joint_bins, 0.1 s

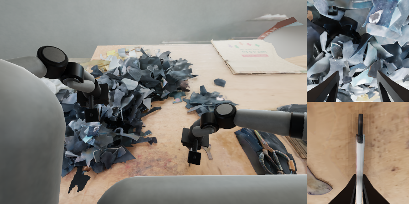R joints -38 48 -71 -105 -54 -19 -64, 375 -108 23, -1 -1 -100, 25 97 -1, 8. L joints -44 72 -46 -113 -55 -43 -55, 476 270 192, 26 7 -96, -17 98 3, 52. Torso joints 610. Base. Camera 64 58 628, 70 -1 -72, -1 -100 0

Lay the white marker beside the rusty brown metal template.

129 127 128 129 127 128 129 0 128 128 128 128 128 128 128 151 128 128 128 128
